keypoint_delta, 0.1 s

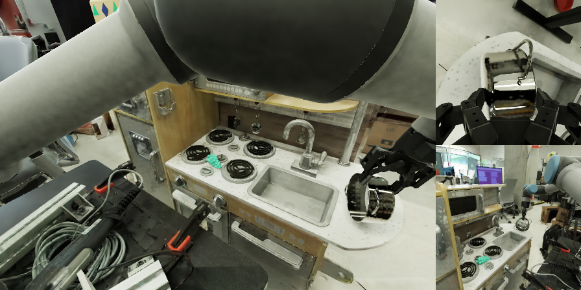R 376 387 389, -31 95 8, -92 -32 20, 66. Camera 514, -3 54 84, 100 5 0

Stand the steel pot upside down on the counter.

R455488510537486491605541476
